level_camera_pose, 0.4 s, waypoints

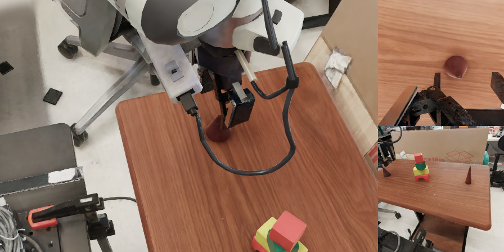R 41 597 448, -2 100 1, -40 -2 92, 68. Camera 661, 0 82 57, 100 0 0
R510649362498600501460498592068

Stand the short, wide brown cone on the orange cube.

R512649362500600500461500592068
